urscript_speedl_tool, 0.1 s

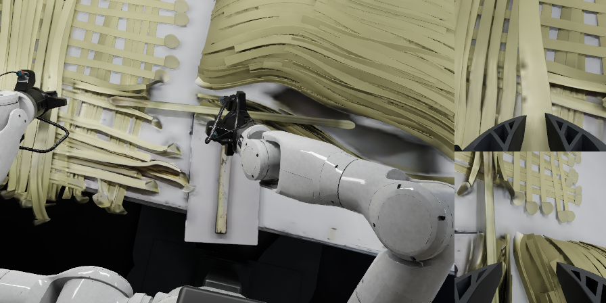R -11 1003 306, -41 69 60, 18 -58 79, 45. L -458 1085 370, 1 88 48, 100 0 -1, 24. Camera 1246, 0 98 20, 100 0 0

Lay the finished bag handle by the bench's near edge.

speedl(in_tool([0.030, 0.081, -0.064, 0.11, 0.33, -0.95]), a=5) # right
rq_move(124) # right
speedl(in_tool([0.000, 0.000, 0.000, 0.00, 0.00, 0.00]), a=5) # left
rq_move(255) # left
